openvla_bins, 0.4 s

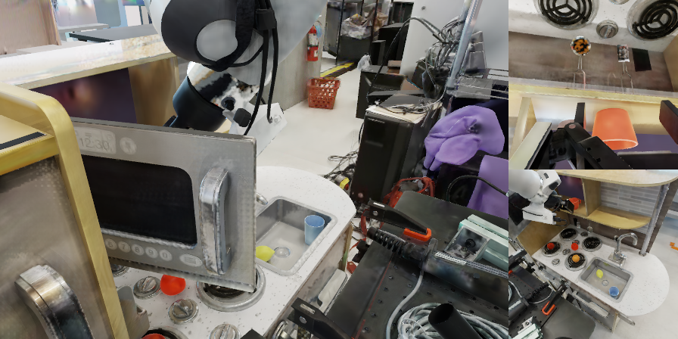R -146 -14 550, -58 56 59, -38 46 -80, 72. Camera 524, 0 -88 -48

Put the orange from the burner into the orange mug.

164 155 132 122 127 106 208
